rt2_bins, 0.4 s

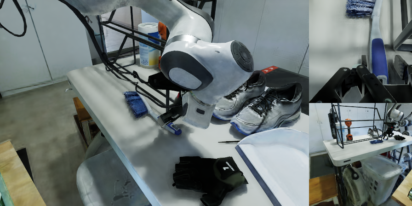R 546 -216 24, 3 60 -80, 100 -8 -2, 49. Camera 150 -590 437, 57 63 -53, 73 -68 -3

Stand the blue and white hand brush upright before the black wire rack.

0 128 128 128 127 129 129 112
